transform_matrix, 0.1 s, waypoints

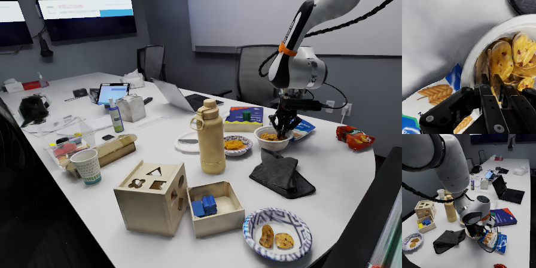R 488 -245 41, 11 13 -99, 65 74 17, 13. Camera 65 546 484, 69 -59 -43, -68 -73 -10
matrix: -0.752 0.651 0.109 0.488 0.660 0.741 0.126 -0.245 0.002 0.167 -0.986 0.041; gripper: 0.013

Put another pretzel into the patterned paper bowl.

matrix: -0.768 0.630 0.111 0.481 0.640 0.757 0.132 -0.240 -0.001 0.173 -0.985 0.047; gripper: 0.014
